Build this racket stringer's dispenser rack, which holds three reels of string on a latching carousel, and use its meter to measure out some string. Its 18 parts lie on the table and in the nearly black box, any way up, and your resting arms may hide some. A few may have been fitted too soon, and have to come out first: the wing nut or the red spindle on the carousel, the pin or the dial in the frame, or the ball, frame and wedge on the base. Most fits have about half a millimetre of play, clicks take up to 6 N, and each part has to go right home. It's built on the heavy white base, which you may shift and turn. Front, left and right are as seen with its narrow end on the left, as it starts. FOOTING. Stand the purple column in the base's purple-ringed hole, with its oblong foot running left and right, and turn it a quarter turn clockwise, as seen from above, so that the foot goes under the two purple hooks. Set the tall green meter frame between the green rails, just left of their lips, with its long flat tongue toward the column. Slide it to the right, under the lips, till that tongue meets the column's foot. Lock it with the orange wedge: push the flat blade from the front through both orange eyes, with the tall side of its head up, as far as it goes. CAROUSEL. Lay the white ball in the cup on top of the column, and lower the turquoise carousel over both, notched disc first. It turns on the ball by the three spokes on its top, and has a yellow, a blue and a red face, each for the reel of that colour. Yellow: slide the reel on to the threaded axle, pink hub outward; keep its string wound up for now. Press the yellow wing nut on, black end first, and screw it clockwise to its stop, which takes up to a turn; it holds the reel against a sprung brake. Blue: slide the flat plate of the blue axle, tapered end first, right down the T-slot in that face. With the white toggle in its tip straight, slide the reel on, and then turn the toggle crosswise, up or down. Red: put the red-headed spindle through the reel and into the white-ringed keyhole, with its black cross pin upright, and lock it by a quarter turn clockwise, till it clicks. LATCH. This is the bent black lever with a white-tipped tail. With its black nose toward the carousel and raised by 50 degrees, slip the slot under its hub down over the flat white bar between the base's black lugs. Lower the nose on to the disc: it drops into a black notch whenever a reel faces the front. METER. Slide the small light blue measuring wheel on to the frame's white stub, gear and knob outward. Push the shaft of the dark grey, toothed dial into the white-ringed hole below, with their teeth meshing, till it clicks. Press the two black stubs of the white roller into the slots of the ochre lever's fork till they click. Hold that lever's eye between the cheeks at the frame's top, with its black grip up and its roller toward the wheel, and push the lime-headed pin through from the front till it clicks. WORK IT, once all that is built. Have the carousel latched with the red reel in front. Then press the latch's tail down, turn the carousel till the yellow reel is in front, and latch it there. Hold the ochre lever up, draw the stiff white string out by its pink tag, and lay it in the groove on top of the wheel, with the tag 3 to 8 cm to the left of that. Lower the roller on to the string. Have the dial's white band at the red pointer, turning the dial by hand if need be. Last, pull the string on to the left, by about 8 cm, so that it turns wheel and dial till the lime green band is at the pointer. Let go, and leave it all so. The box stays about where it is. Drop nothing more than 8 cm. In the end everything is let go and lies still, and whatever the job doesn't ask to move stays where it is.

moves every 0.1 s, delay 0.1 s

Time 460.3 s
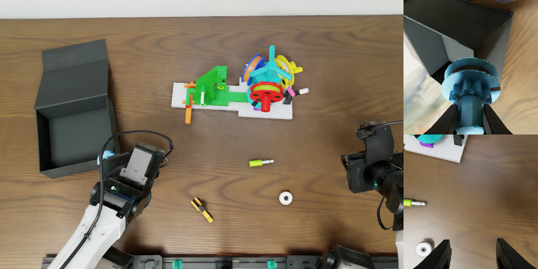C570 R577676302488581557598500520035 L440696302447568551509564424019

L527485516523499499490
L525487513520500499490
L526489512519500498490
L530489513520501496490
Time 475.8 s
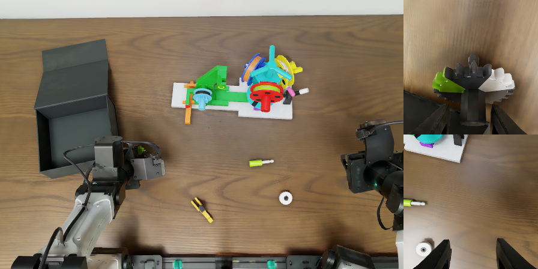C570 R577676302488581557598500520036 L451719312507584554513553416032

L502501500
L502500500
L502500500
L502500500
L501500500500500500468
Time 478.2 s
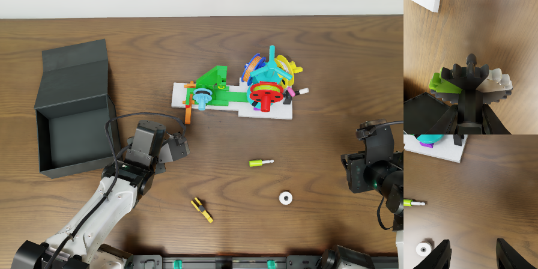C570 R577676302488581557598500520036 L464709320494581559528558423017

L521485522521471495490
L523487520522473494490
L522489515522475493490
L521491512523476493490
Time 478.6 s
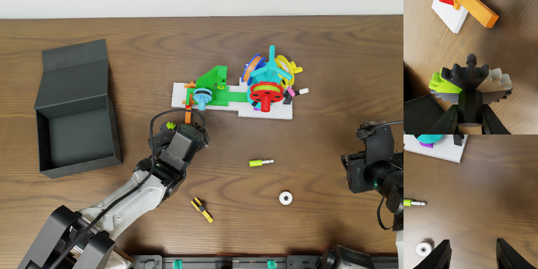C570 R577676302488581557598500520036 L475709324483571568544568441017

L521493508523478492490
L521494505524480491490
L520495503525482490490
L520495501525483490490
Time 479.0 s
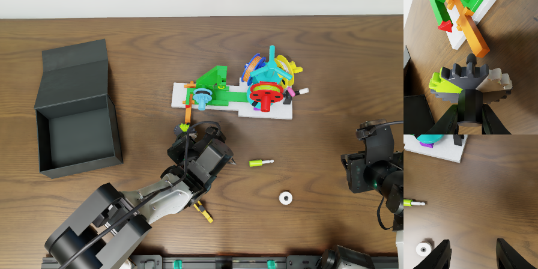C570 R577676302488581557598500520036 L483712324477560576555573459017

L518497504523484490490
L517496508522486490490
L515492511520488490490
L507491514515491494490
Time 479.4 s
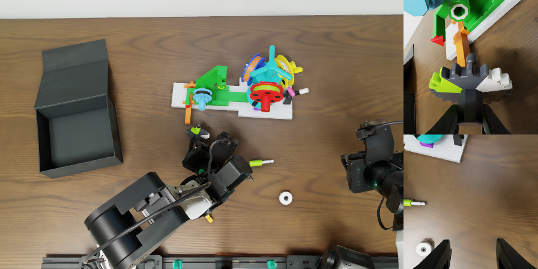C570 R577676302488581557598500520036 L492716324474547585566573480017

L502490517510493497490
L499491518507494499490
L499491517506495500490
L497492517505495501490
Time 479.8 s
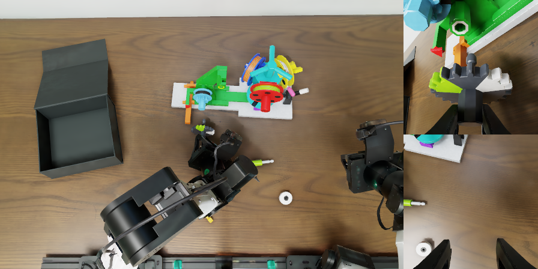C570 R577676302488581557598500520036 L496716327474540588571569490017

L495493517504495502490
L496493518504495502490
L496493517504496502490
L496493514503496502490
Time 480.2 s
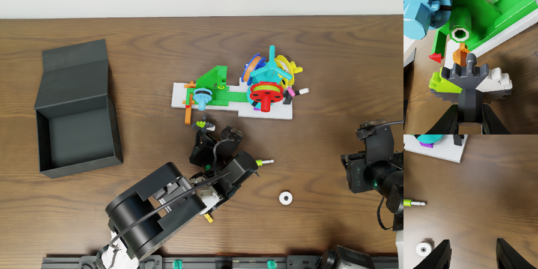C570 R577676302488581557598500520036 L496716329473538588572569492017

L495493511502496503490
L496492509502497502490
L495493508502497503490
L494494508502497503490
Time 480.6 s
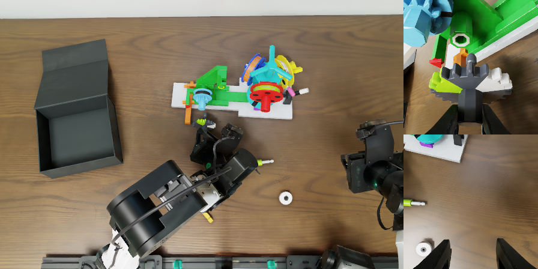C570 R577676302488581557598500520036 L496716331473538589572569493017

L494494508502496502490
L496494507502497502490
L498496504502498501490
L497498501
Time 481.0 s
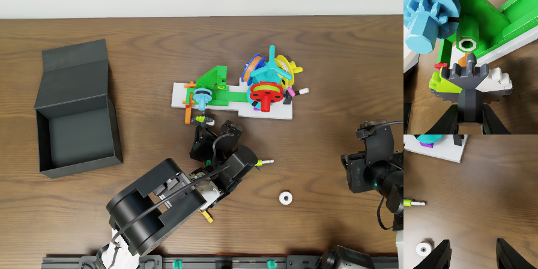C570 R577676302488581557598500520036 L496715332471536589572570495018

L498500500
hold
hold
hold
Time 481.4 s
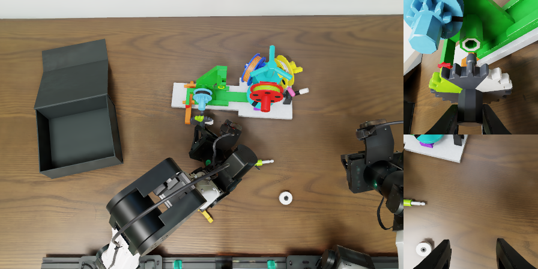C570 R577676302488581557598500520036 L495714332470536588571571496018

hold
L499500503500500497490
L499500506499500494490
L498501505499500494490
L502501505499501492490
L505500506499501489490
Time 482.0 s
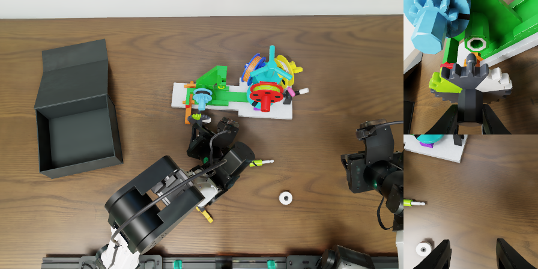C570 R577676302488581557598500520036 L493715334469536588572569497018

L505500504499501490490
L505499503500501492490
L506497502500502494490
L506497501500502495490
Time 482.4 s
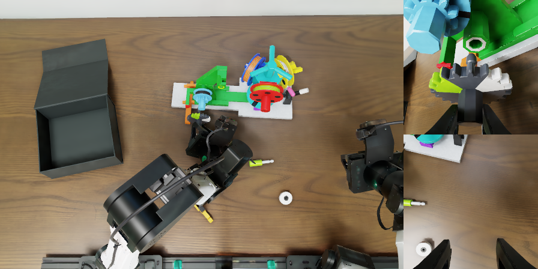C570 R577676302488581557598500520036 L493716335470538588575566497018

L505497501500502495490
L505496501500501495490
L504496501500501496490
L503495501501501497490
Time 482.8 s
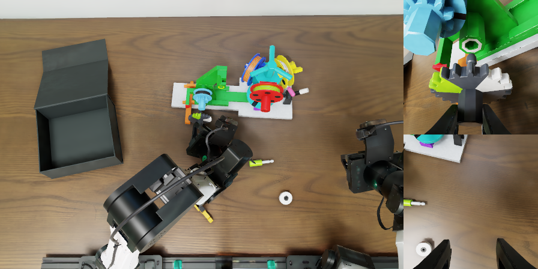C570 R577676302488581557598500520036 L494716335472539588576565495018

L502495501
L501495501
L500497500
hold
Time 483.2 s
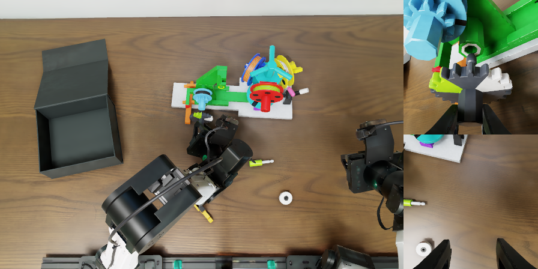C570 R577676302488581557598500520036 L495715335474540588578563495018

hold
hold
L499505500499500501490
L499510501498500502490
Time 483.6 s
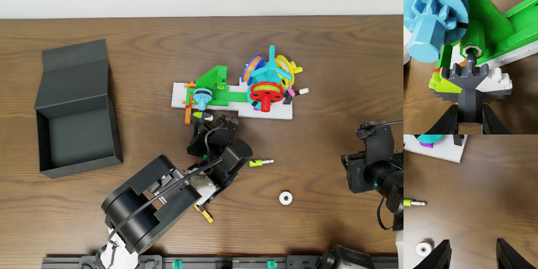C570 R577676302488581557598500520036 L495715335474539588578562495018

L499511503497500503490
L500512505497500503490
L502505505499501501490
L503499505500501500490
L501500503
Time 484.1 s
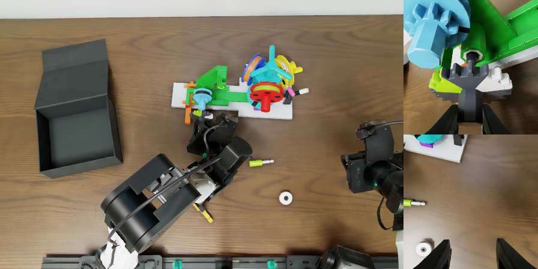C570 R577676302488581557598500520036 L495714337474539588579561496018

L501501502
L501501502
L501501502
L501501502
L501501502
L501501502
L501501502
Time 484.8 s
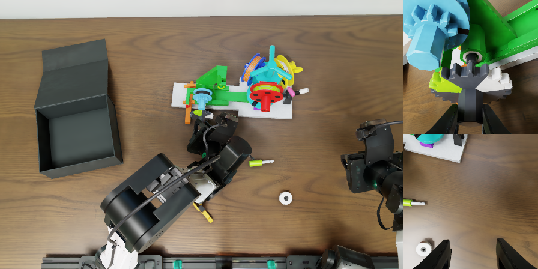C570 R577676302488581557598500520036 L495714337475540588579561495018

hold
hold
hold
hold
hold
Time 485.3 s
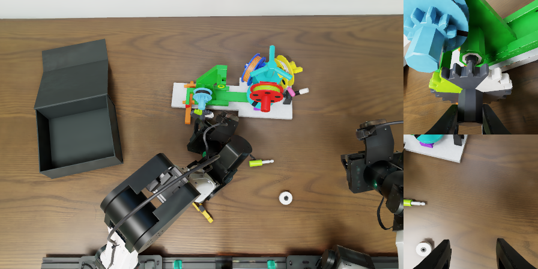C570 R577676302488581557598500520036 L495714337475540588579561495018

hold
hold
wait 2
L500500505
L500498509501500499490
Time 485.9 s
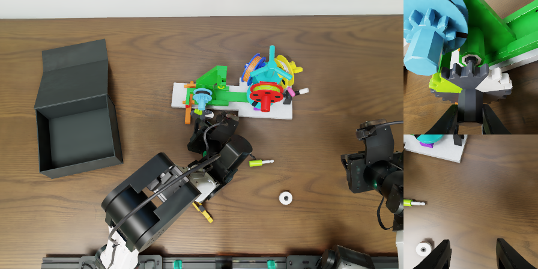C570 R577676302488581557598500520036 L495714338475540588579562495018

L500498509
L501498509
L501498509
L501498509
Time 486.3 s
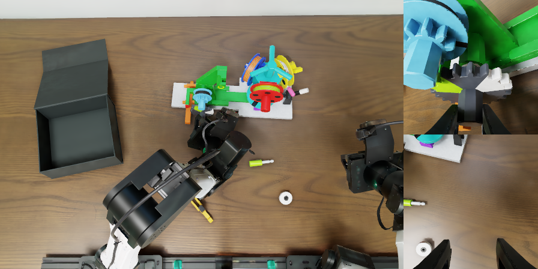C570 R577676302488581557598500520036 L495714340475539588579561496018

L501498509
L500498510
L500498510
L501497507
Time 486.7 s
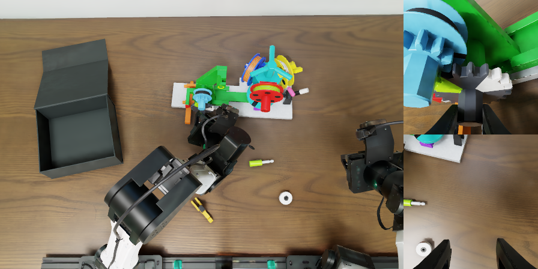C570 R577676302488581557598500520036 L496714343475539588579561495018

L500497504
L500497504
L500497504
L500497504
L500497504
L500497504
L500497504
L500497504
L500497504
L496500498499500493490
L492503492496500485490
L492504492496501478490
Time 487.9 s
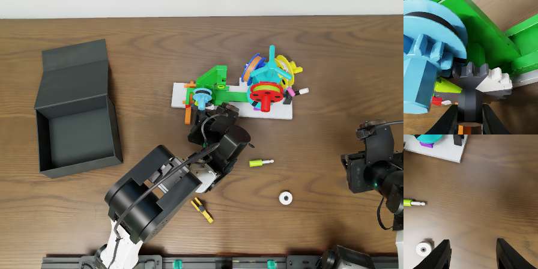C570 R577676302488581557598500520036 L496714343475539589579561495018

L493503492496501474490
L494504492496500473490
L494504492496499473490
L494504492496499472490
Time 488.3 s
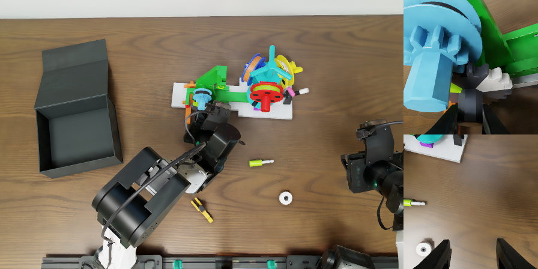C570 R577676302488581557598500520036 L496715343488546588592539492018

L494504492495499472490
L495504491495499473490
L495504491495499473490
L495504491495499473490
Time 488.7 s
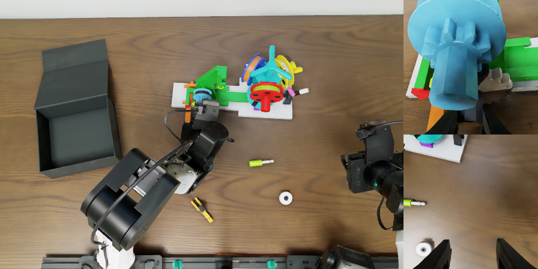C570 R577676302488581557598500520036 L496715343501549587599512492018

L495504491495499472490
L495510490493499473490
L494515488492499474490
L494515488492499474490
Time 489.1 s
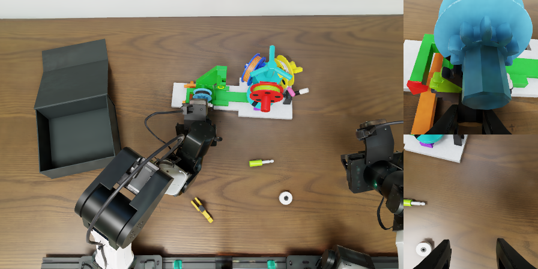C570 R577676302488581557598500520036 L496715343515548586598485492018

L495514488491499475490
L495514488491499475490
L495514488491500475490
L496514488491500474490
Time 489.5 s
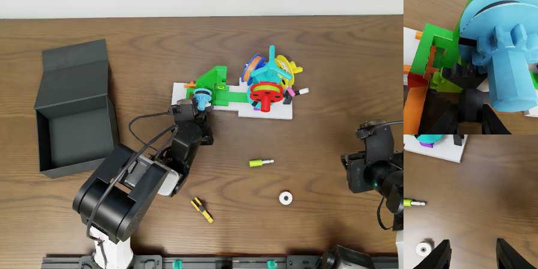C570 R577676302488581557598500520036 L497715343528544585591458492018

L496513488491500474490
L496513488491500474490
L497512488491500475490
L497512488490500475490
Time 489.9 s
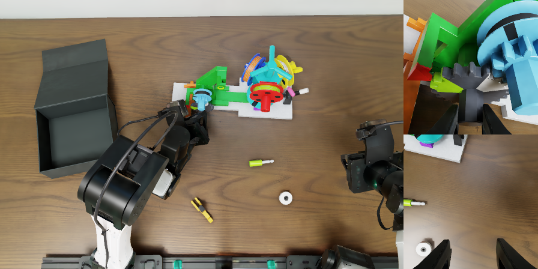C570 R577676302488581557598500520036 L497715343540536584575435492018

L497511489490500475490
L497513487489500474490
L496514485489500474490
L499507494492500481490
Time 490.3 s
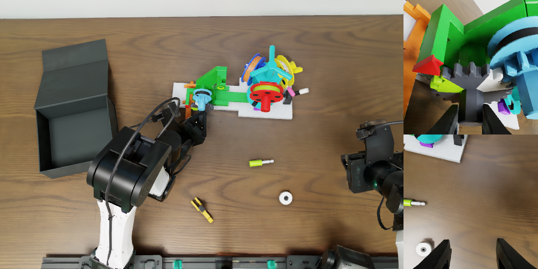C570 R577676302488581557598500520036 L497714343547527584558419493018

L502499502496501488490
L502499503497501494490
L501500501498501497490
hold
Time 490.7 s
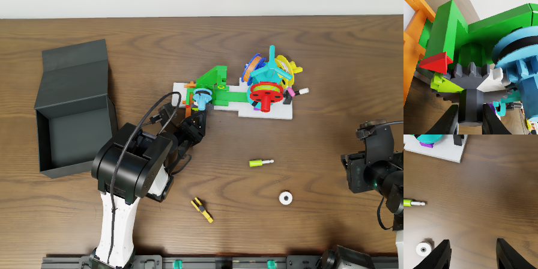C570 R577676302488581557598500520036 L498714343551522583545411496018

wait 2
L502501498
L502502495499501500490
L502503494
L502503495499501500514
L502503495499501500514
L502503495499501500512
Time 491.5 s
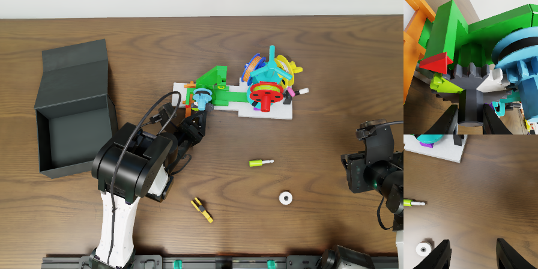C570 R577676302488581557598500520036 L498714343551521583544410495024

L502505494
L502506493
L502506493
L500504496
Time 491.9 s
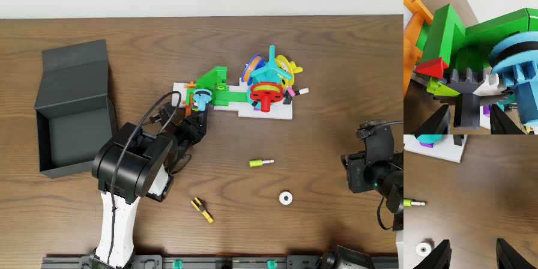C570 R577676302488581557598500520036 L497713343551520584544410495030

L498503499499500500500
L497502501
L498502500
hold
hold
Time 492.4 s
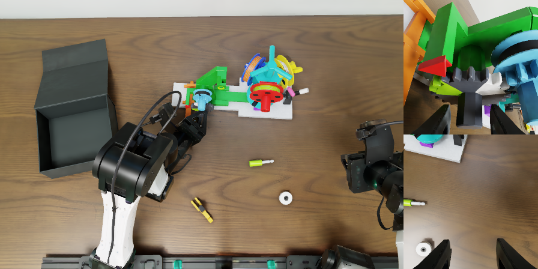C570 R577676302488581557598500520036 L497714343551521584544410495030

hold
hold
hold
hold
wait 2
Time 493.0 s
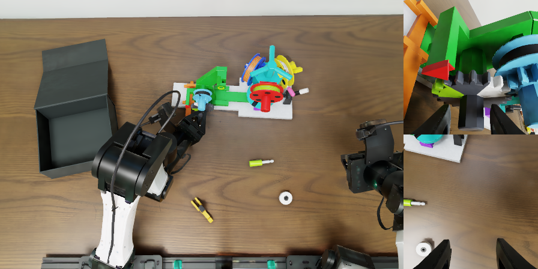C570 R577676302488581557598500520036 L497714344550521584544410496030

hold
L504501487499502503500
L507501476499503506500
L506499478500503506500
L505495484502502511500
L503493490504501515500
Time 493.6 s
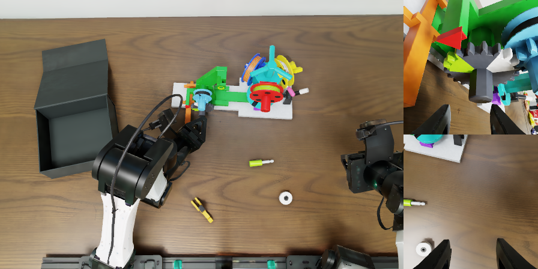C570 R577676302488581557598500520036 L497716339552525582546411498031

L506481500509500519500
L509473510514500521500
L507474512514500524500
L506476512514499525500
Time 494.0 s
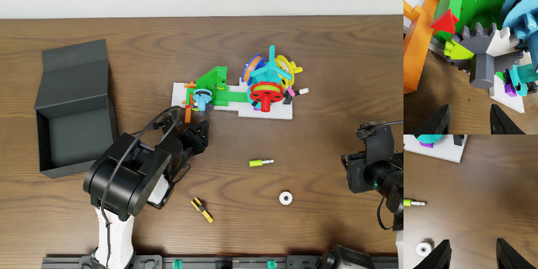C570 R577676302488581557598500520036 L498717337547536581563422498031

L504479509513499526500
L503480509512499526500
L502480510512499527500
L503478510512499527500
